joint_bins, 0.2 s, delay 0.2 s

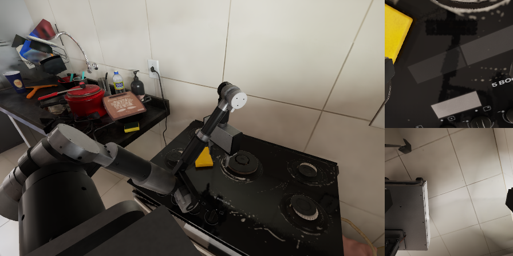R joints 137 -66 -90 -107 36 150 15, 463 -416 103, 4 1 -100, 1 -100 -1, 82. L joints -125 -90 102 -113 -11 146 -17, 540 415 109, 2 1 -100, -3 -100 -1, 82. Torso joints 553. Base. Head 51 34. Camera 112 57 623, 52 64 -56, 78 -63 1

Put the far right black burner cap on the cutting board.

128 128 128 128 128 128 128 255 123 127 136 140 126 116 119 255 128 128 128 128 128 128
